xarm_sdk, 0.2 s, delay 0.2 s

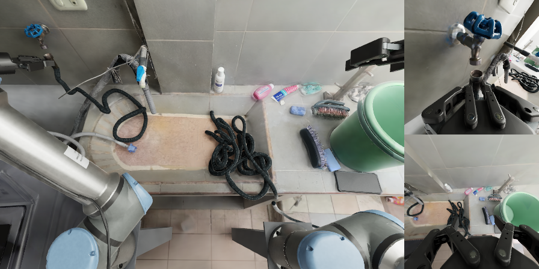R 376 -346 610, 46 0 -89, -1 -100 -1, 88. L 660 624 326, 55 -68 -50, -64 -72 28, 22. Camera 71 1 921, 42 0 -91, 1 -100 0
right.set_servo_cartesian([376.0, -345.9, 609.9, -179.6, -27.2, -0.7])
right.set_gripper_position(850)
left.set_servo_cartesian([660.4, 624.4, 326.2, 150.9, -55.5, -17.0])
left.set_gripper_position(211)

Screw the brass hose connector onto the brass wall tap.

left.set_servo_cartesian([664.4, 624.5, 329.1, 151.0, -54.9, -17.3])
left.set_gripper_position(5)
